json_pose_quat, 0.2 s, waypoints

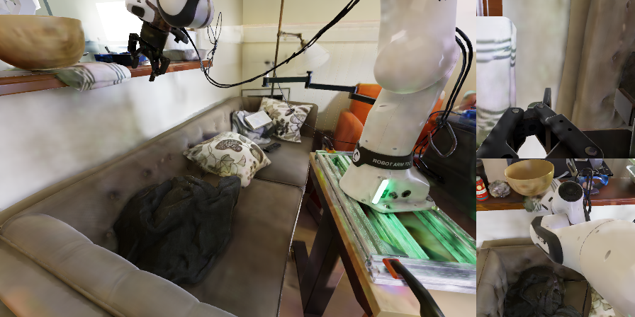R 738 -207 609, 55 -11 -83, -82 14 -56, 70. Camera 319 483 681, 10 -86 -50, -99 -12 0
{"arm": {"position": [0.738, -0.207, 0.609], "rotation": [0.185, -0.616, 0.731, -0.228], "gripper": 0.070}}

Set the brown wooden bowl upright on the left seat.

{"arm": {"position": [0.769, -0.165, 0.690], "rotation": [0.210, -0.610, 0.724, -0.243]}}
